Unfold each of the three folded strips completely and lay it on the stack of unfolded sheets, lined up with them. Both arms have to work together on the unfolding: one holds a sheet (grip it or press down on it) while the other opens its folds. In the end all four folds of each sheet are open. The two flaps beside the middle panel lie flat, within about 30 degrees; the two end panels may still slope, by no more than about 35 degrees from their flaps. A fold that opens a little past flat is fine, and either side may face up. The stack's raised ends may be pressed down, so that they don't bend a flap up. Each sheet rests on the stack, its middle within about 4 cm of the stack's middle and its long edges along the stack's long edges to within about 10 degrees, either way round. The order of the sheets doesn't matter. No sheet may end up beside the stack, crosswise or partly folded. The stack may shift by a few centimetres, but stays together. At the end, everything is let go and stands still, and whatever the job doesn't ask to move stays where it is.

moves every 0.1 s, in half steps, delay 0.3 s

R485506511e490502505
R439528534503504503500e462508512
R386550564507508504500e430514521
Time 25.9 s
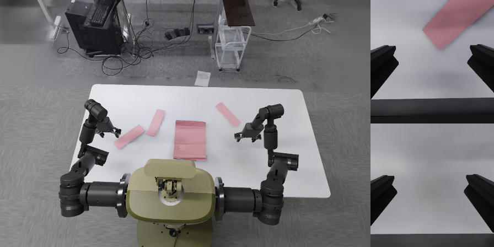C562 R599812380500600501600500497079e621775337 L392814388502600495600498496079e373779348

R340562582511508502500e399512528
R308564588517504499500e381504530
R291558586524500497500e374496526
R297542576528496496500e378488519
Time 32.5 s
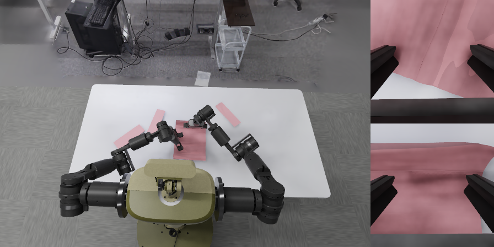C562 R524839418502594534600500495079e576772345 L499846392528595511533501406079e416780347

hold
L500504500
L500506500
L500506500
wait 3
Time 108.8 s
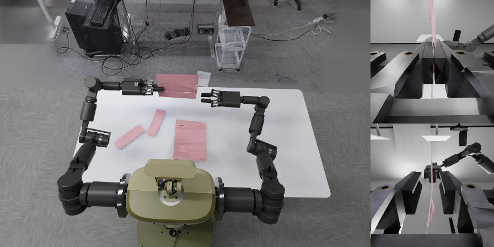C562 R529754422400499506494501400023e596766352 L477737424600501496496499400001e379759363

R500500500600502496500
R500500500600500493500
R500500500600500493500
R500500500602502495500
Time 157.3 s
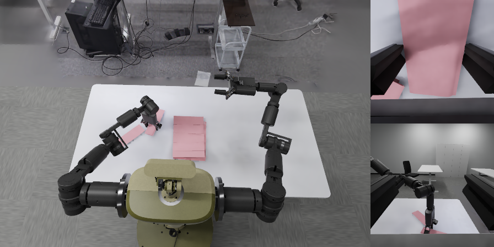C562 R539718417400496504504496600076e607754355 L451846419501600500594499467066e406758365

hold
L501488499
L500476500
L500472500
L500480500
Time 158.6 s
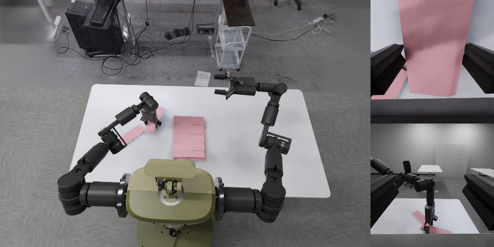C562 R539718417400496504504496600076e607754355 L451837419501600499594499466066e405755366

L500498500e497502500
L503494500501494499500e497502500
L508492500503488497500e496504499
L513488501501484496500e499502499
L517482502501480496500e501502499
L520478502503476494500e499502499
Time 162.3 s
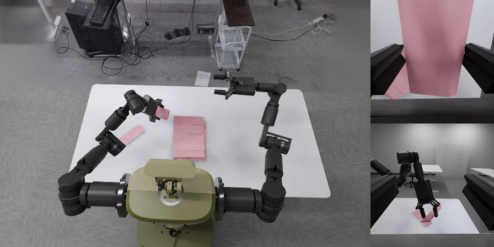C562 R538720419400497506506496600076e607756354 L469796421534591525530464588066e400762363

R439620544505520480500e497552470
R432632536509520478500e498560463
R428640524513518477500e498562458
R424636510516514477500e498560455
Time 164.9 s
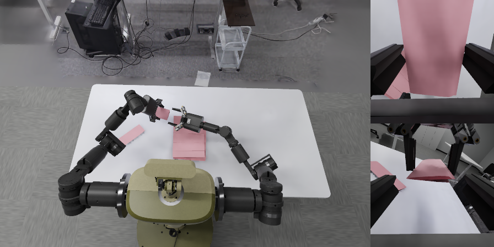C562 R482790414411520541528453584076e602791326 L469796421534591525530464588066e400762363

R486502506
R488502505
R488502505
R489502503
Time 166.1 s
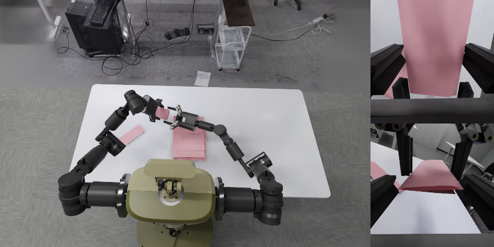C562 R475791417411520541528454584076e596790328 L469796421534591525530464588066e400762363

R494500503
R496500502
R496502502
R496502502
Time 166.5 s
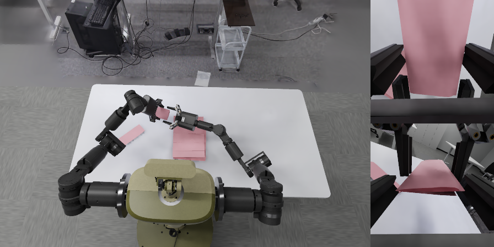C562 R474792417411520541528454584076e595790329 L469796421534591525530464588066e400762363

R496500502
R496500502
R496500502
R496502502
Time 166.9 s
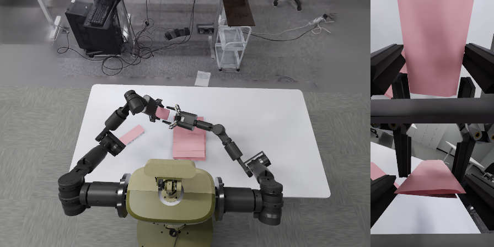C562 R473792418411520541528454584076e594790329 L469796421534591525530464588066e400762363

R496502502
R499500501500500500495
R500500500500500500495
R500500500500500500495
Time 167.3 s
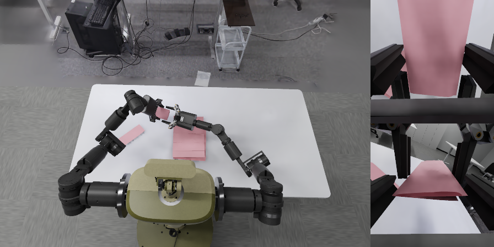C562 R472792418411520541528454584076e593790329 L469796421534591525530464588066e400762363

R500500500500500500495
R500500500500500500495
R500500500500500500495
R500500500500500500495
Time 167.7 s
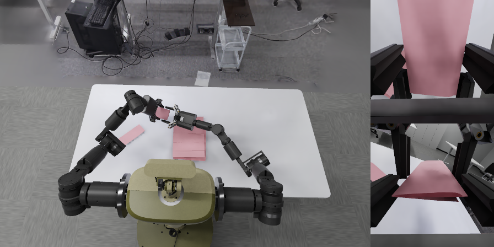C562 R472792418411520541528454584070e593790329 L469796421534591525530464588066e400762363

R500500500500500500495
R500500500500500500495
R500500500500500500495
R500500500500500500495
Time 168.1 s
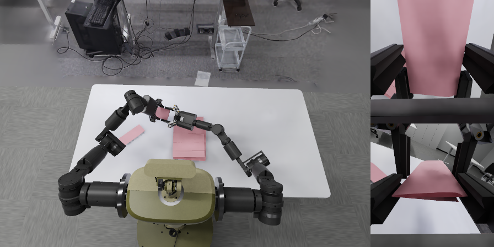C562 R472792418411520541528454584062e593790329 L469796421534591525530464588066e400762363

R500500500500500500495
R500500500500500500495
R500500500500500500495
R500500500500500500495
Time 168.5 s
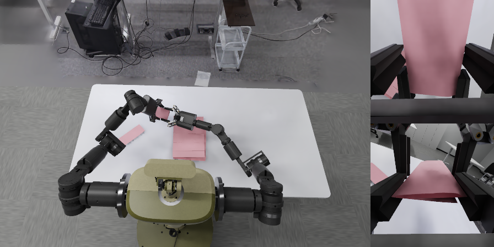C562 R472792418411520541528454584058e593790329 L469796421534591525530464588066e400762363

R500500500500500500508
hold
hold
hold
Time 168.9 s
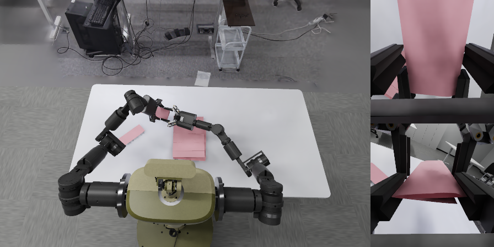C562 R472792418411520541528454584058e593790329 L469796421534591525530464588066e400762363

L500500500500500500514
L500500500500500500512
L500500500500500500510
L500500500500500500505
hold
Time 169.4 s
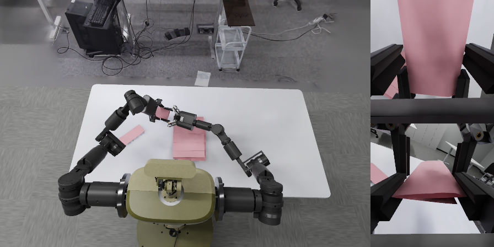C562 R472792418411520541528454584058e593790329 L469796421534591525530464588072e400762363

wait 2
L496490496
L491480492
L491476489
L491474489
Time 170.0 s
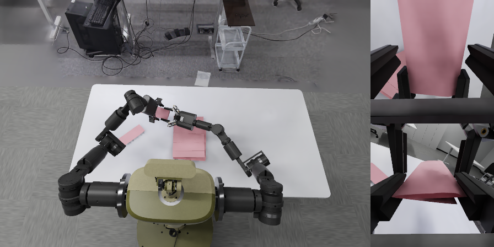C562 R472792418411520541528454584058e593790329 L469795420534591525530464588075e400762363

L490474491e483482509
L490476491e481482510
L490476491
L490478491
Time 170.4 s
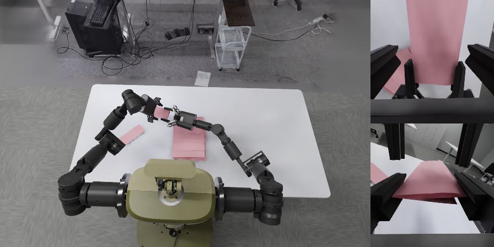C562 R472792418411520541528453584058e593790329 L467790418534591525530465589075e399760364

L494488495
L499496499
hold
hold
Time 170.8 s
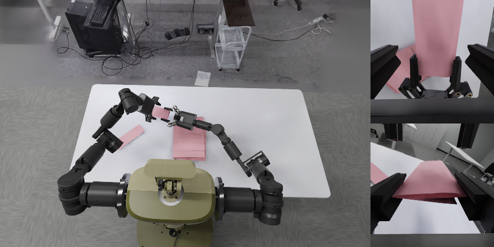C562 R472792418411520541528453584058e593790329 L465786416534591525530464588075e397757366

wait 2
Le500500500
L499502499500502500500e500500500
L499502499500506500500e497502500
L496504499499510499500e496502499
L494506497499514499500e496502499
L494506497499516499500e493502499
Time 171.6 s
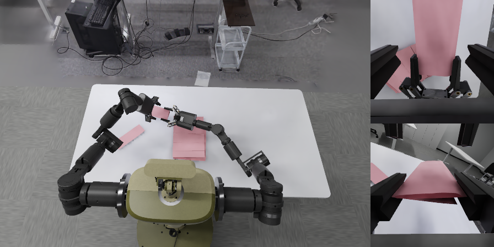C562 R472792418411520541528453584058e593790329 L465786416534591525532464588075e397757366

L494506495499520499500e493502499
L494506495497522497500e493502499
L494506495498524496500e491504498
L494506495498526493500e490506496
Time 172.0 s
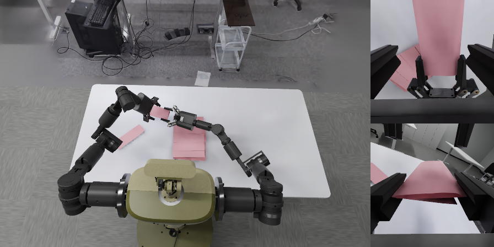C562 R472792418411520541528453584058e593790329 L464787415538591519543465583075e395758365

L494504492500528492500e488506495
L494502492501530490500e487506496
L495500493504530487500e487506496
L495498493503530484500e488508495
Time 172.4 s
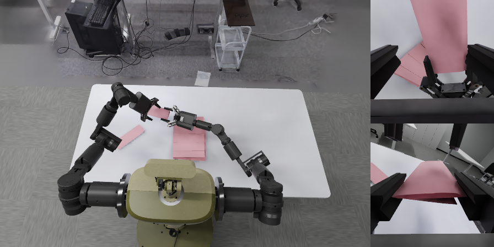C562 R472792418411520541528453584058e593790329 L463788414544589510557463573075e393759365

L495496493505532483500e488506495
L498492493506532481500e487504496
L498486493509532478500e487506496
L498482496513532477500e487508494
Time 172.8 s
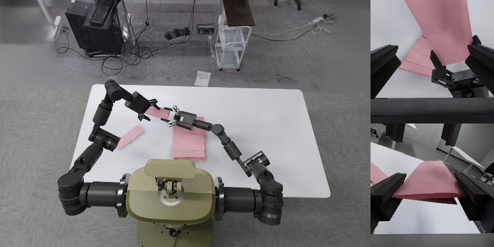C562 R472792418411520541528453584058e593790329 L462787412555583501569454556075e391760364

L497480497516530474500e487508494
L497476497517528472500e487508494
L496474499518528471500e487506494
L496470502521526471500e488504495
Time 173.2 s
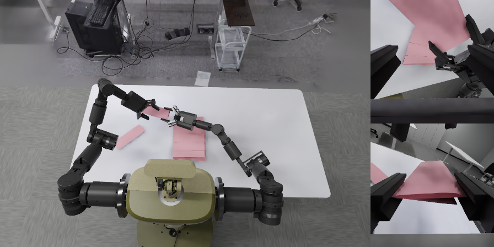C562 R472792418411520541528453584058e593790329 L462784411568573493571438534075e388761363

L494466503522522469500e487506494
L493464505525520469500e487506494
L489462506527518467500e488506495
L488460508528516466500e490506493
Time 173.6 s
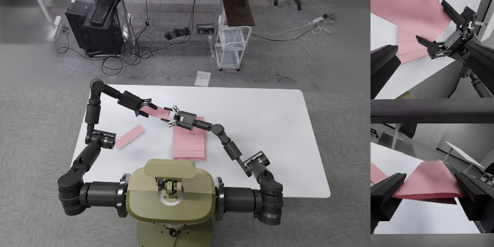C562 R472792418411520541528453584058e593790329 L461777411581558488559420509075e386763362

L488460508528514469500e490504493
L486460509530510470500e490504496
L484458512530508470500e491506495
L481460512528506472500e491504495
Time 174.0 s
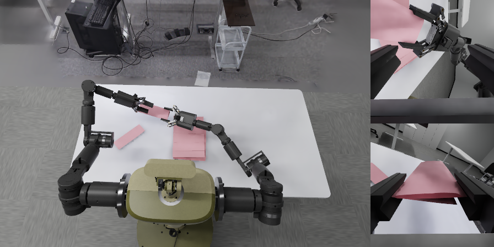C562 R472792418411520541528453584058e593790329 L459769412591540488538409484075e383764360

L481460512527504473500e491506495
L481462512527502476500e493506493
L481464510526500477500e494508495
L481468510524498479500e495508493
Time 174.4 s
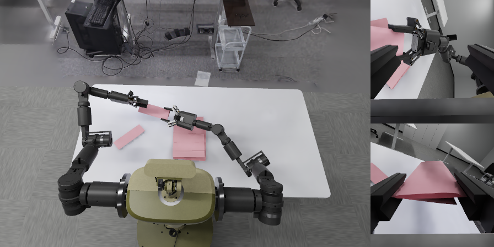C562 R472792418411520541528453584058e593790329 L455761415597522489517409462075e381765359

L481472510522498482500e496506496
L482474508519498485500e496504496
L485478508516498485500e496504496
L488484505514498488500e497504497
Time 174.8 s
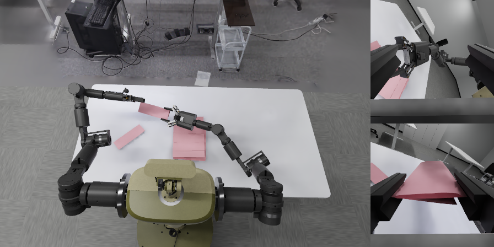C562 R472792418411520541528453584058e593790329 L451754417599509493503416446075e380766358

L490488505508498494500e500504497
L494494503506498497500e499502499
Le499502499
hold
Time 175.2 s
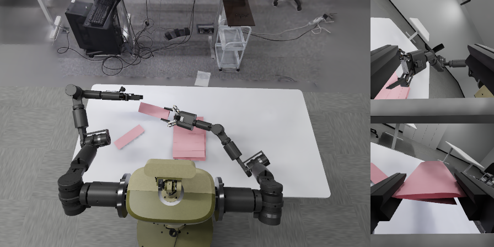C562 R472792418411520541528453584058e593790329 L449750418600501495498422438075e380766358

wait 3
R504500501500498500500e501498501
R519494503500494500500e507496507
R536484505501490499500e513490512
R553470507504486498500e521484519
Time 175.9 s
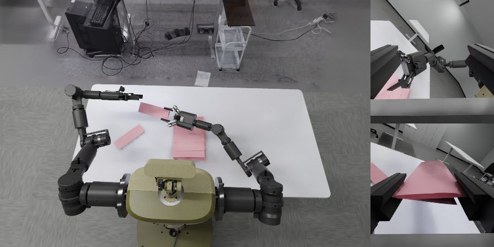C562 R472792418411520540527453584058e593789330 L448750418600501495497422437075e379766358

R567454504507480501500e525480523
R578434497510478507500e530476524
R584414490513476509500e534474525
R590402481519474512500e533472527
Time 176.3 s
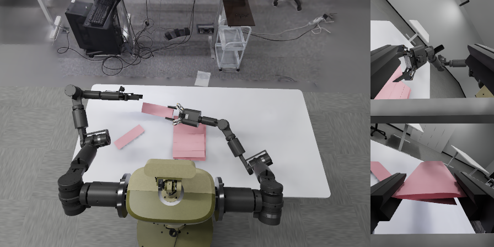C562 R482786418407519530517450585058e597787333 L448750418600501495497422437075e379766358

R592394473523476513500e531472522
R589398467525478514500e529474518
R579410469523482513500e525476517
R562430473519486509500e519482512
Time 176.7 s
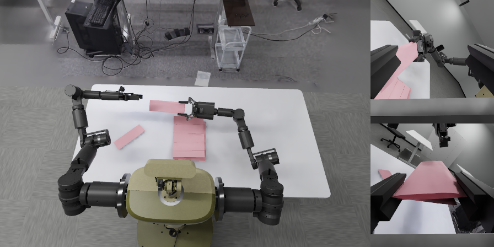C562 R501767414401509515506440579058e603781338 L448750418600501495497422437075e379766358

R537458482513492506500e512488508
R512484492504496504500e506496503
R501496499
hold
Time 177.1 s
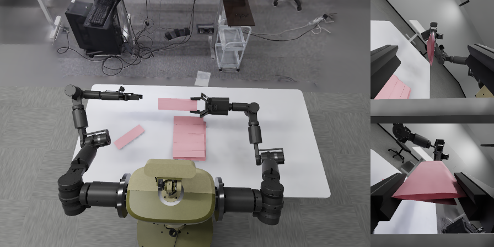C562 R514751409400500505503429570058e607778340 L448750418600501495497422437075e379766358

hold
hold
L540502501e524508500
L613504497e569526495
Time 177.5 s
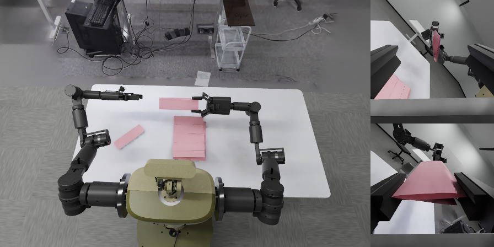C562 R514751409400500504503429570058e607777341 L448750418600501495497422437075e382767358

L627500491e577528492
L565496494e541512496
L511498499
L500500500
hold
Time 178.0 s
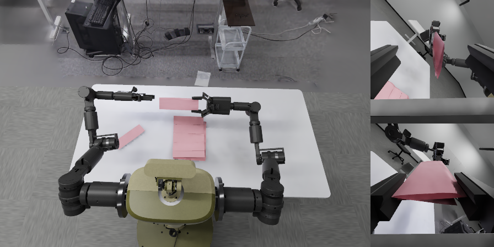C562 R514751409400499504503429570058e607777341 L467749417600500495497423437075e390771357

hold
L505502507494500500460
L508502512489498501460
L509502514486498501460
L509502514486498501460
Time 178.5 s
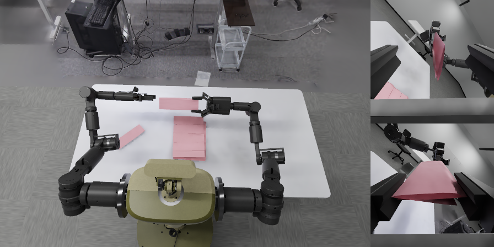C562 R514751409400499504503429570058e607777341 L467750418600500495497422438069e391771357

L509502517486498501470
L509502517487500502485
L517500508493500502500
L526498501
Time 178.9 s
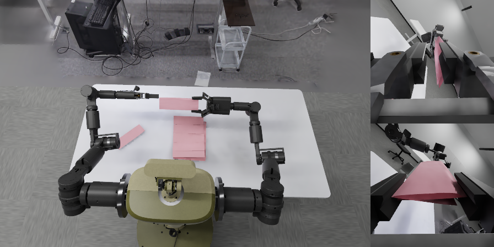C562 R514751409400499504503429570058e607777341 L469750421600500497499415447000e392769358

L528498499
L528498499
L518500498
L507494493
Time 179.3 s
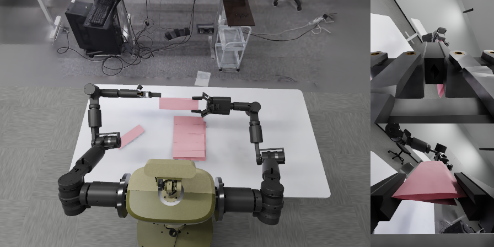C562 R514751409400499504503429570058e607777341 L473750422600501497499414449000e394768358

L502486489
L501494487e491514492
L501504487e488516489
L499510489
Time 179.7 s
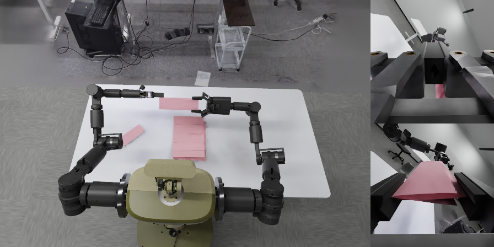C562 R514751409400499504503429570058e607777341 L476748421600501497499414449000e395769358

L499510489
L500514497484500499500
L500518506467500500500
L500520506465500500500
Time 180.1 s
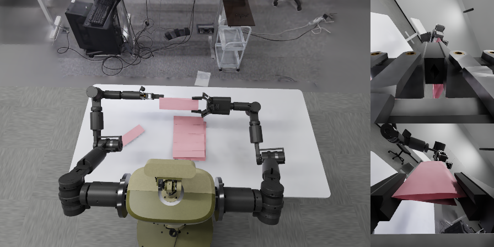C562 R514751408400500504503429570058e607777341 L476750419600501497500414449000e394772356

L499520504465500500500
L500520503465500500500
L501522501465500500500
L500522500463500502500e487508496
